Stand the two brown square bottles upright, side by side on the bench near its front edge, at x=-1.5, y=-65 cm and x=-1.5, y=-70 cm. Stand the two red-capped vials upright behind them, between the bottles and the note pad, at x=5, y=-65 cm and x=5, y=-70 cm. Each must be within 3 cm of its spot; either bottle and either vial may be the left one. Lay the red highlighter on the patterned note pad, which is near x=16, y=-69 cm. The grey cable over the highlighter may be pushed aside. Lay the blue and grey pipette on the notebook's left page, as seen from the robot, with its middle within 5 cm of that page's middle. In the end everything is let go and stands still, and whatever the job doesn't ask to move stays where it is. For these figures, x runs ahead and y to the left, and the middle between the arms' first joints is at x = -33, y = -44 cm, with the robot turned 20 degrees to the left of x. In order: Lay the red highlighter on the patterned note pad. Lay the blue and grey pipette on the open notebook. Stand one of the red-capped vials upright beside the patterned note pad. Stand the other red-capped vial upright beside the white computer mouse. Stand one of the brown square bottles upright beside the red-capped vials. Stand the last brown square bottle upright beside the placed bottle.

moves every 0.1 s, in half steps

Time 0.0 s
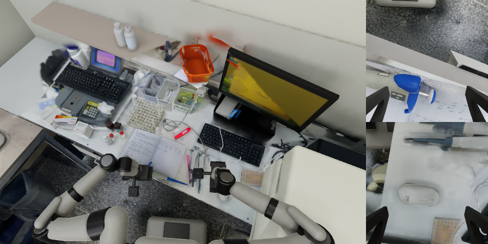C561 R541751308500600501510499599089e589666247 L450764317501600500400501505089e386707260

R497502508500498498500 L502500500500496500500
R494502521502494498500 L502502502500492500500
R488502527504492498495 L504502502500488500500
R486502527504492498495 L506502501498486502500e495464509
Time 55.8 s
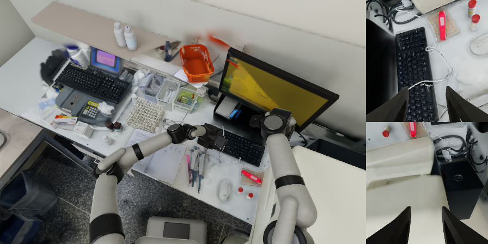C561 R595685327532594486554494584036e557631247 L543728350573568492458534416043e433690301

L298524709460388455500e386566460
L247552696462386463500e389560448
L333550604476434484500e435534466
L313562581477436490500e438528459
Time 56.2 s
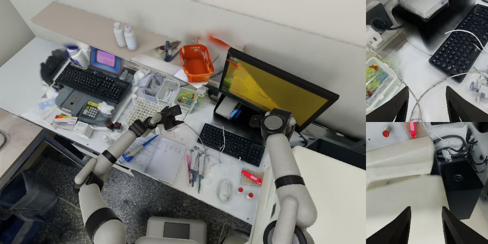C561 R595685327532594486554494584036e557631247 L502734383580552532527516405043e414700293

L261562582474416484500e429532446
L295554567482434496500e442518457
L274586533476438504500e443512451
L266574509476430496500e443516445
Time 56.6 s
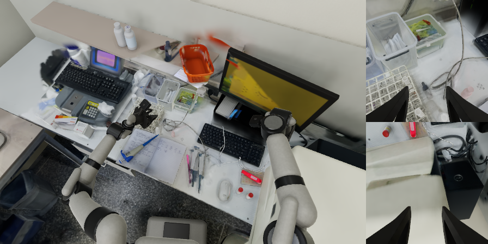C561 R595685327532594486554494584036e557631247 L461742395561552560570500429043e403704285

L203572499476416506500e434506434
L216568472475426514500e440494435
L285558451477442510500e455494448
L337540451481456508500e468492461
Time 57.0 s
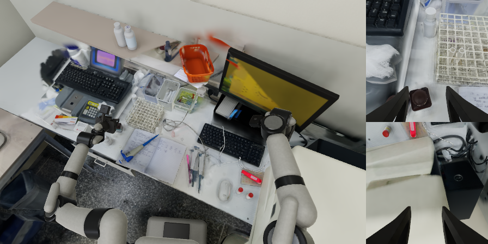C561 R595685327532594486554494584036e557631247 L409752392523564574596498472043e393704274

L384524458487470507500e477490472
L433514472493484507500e486494483
L477510486494494503500e495498492
L497508492
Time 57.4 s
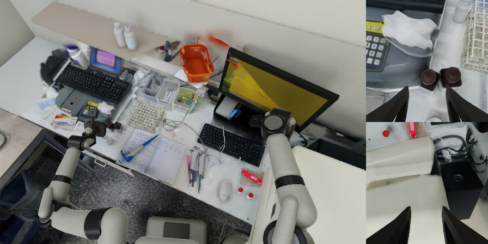C561 R595685327532594486554494584036e557631247 L397754388513567573598500482043e390703270

L500506496
L500506496
L500506496
L498506496
L500504496
hold
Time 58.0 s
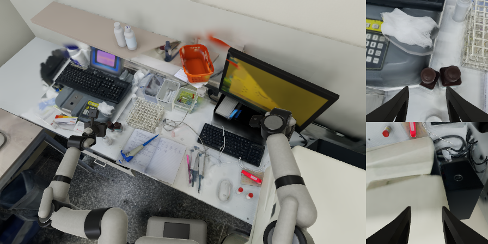C561 R595685327532594486554494584036e557631247 L397754387513568572598500483043e390703270

hold
hold
L501508510
L504516518
L507514513
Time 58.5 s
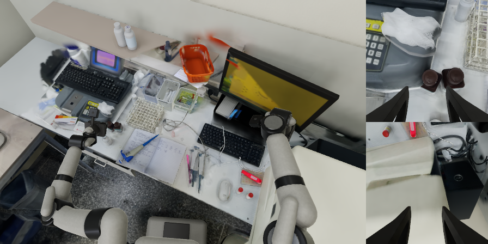C561 R595685327532594486554494584036e557631247 L397756389512568572599500483043e391704272

L511516513
L508518519
L510522523
L516522523
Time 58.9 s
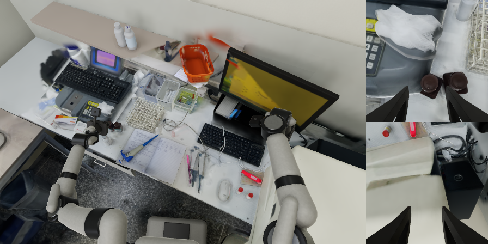C561 R595685327532594486554494584036e557631247 L397760392512568572599500483043e394706275

L512512517
L509516513
L507522513
L509528515
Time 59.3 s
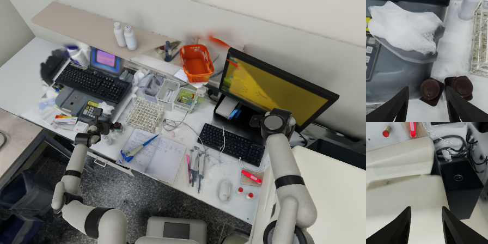C561 R595685327532594486554494584036e557631247 L398764394512569572599500483043e397708278

L513530509
L511528505
L506522503
L504518502
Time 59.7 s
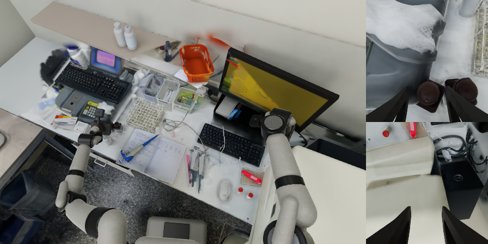C561 R595685327532594486554494584036e557631247 L398767396512568572599500483043e399710279

L506514501
L506510501502502500460
L504508500502502500460
L504506500500502500473
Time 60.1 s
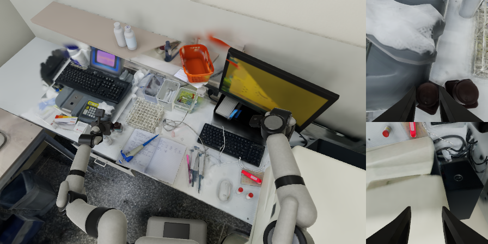C561 R595685327532594486554494584036e557631247 L399767396513567573599500483026e399711279

L504506500500502500475
L504506500500502500475
L504506500500502500475
L504494500
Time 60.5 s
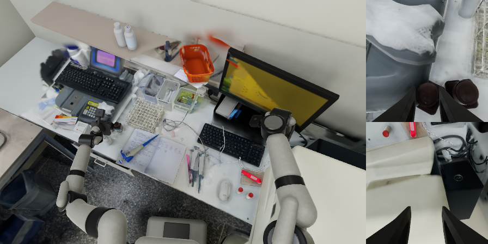C561 R595685327532594486554494584036e557631247 L399767396513567573598500482026e399710279

L504482498
L502450500
L498420500
L492398503
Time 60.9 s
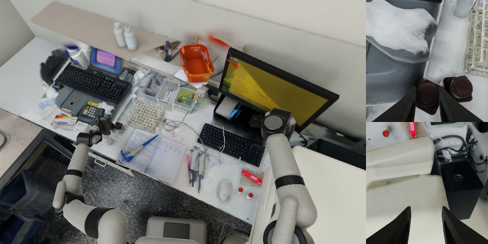C561 R595685327532594486554494584036e557631247 L400762394514569570598498482026e397707278

L493384507
L508392495504508502490
L527404484504518502490
L543420470502528502490
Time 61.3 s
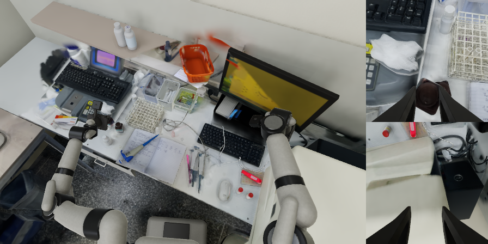C561 R595685327532594486554494584036e557631247 L405744392521568570596499473026e392699275

L551424463502532502490
L555426461500532502490
L555428461500532502490
L543438470502526502490
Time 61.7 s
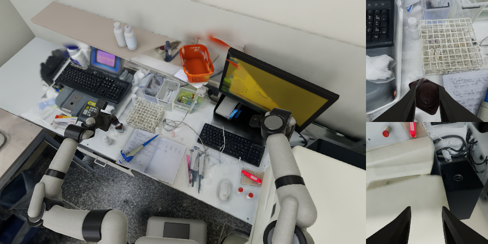C561 R595685327532594486554494584036e557631247 L416731385536568564588499452026e388690270

L532452477502518502490
L513474489502508502490
L506482495
L500490498
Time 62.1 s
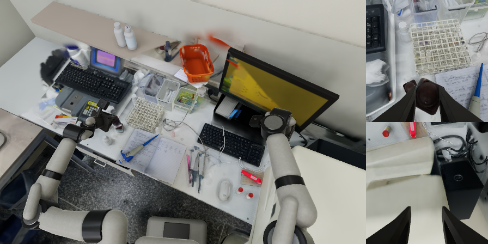C561 R595685327532594486554494584036e557631247 L419728382539569562585499447026e387687269

L502492500
L502490500
L500490500
L500494500
L498494502
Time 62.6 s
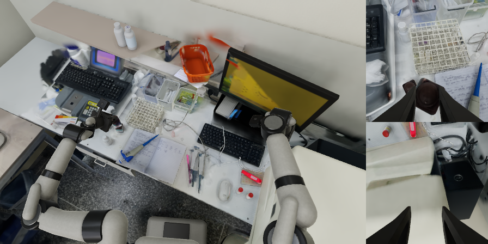C561 R595685327532594486554494584036e557631247 L419727382539569561585499447026e387686269

L500494502
L500496502
L500496502
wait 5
L508500501500502498490e502502502
L531504505499504494490e505506510
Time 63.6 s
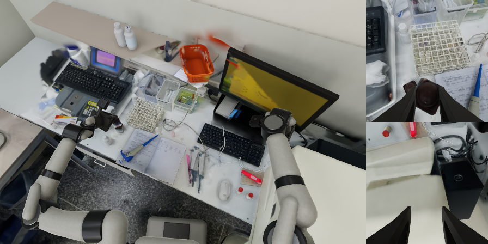C561 R595685327532594486554494584036e557631247 L420726382540568562584500446026e388687269

L567510508501510488490e512514519
L607516510500514482490e521522530
L641518509500518476490e530526539
L677506508501524472490e541526550
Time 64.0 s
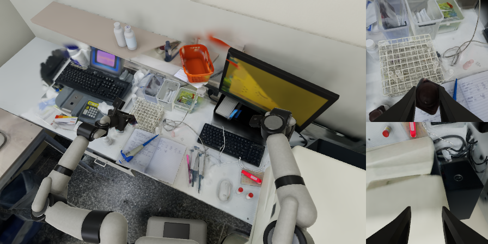C561 R595685327532594486554494584036e557631247 L444729384555562556577489437026e392690276

L707494499503528472490e551522558
L735486482504532474490e564516564
L759478458502538476490e577508569
L773470433502542480490e589500570
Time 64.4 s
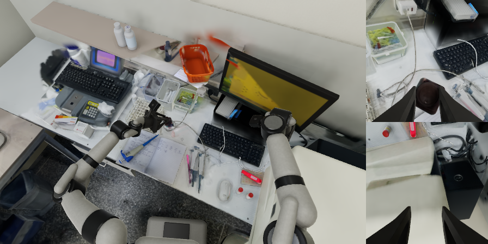C561 R595685327532594486554494584036e557631247 L491727377576551541557479421026e405692288

L776466402505544484490e601488567
L769472369505548488490e610478560
L750484340504550496490e617468552
L725496323506548501490e622460541
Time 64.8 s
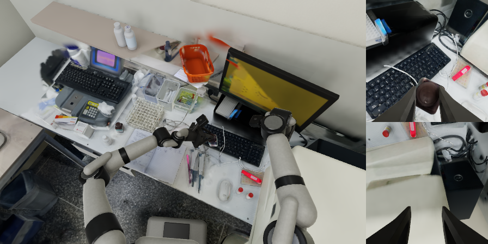C561 R595685327532594486554494584036e557631247 L543724349588545514526478406026e427688299

L695512307511546505490e623456529
L659532303511546511490e622454515
L619550310514542517490e617454503
L585560328516538519490e608454492
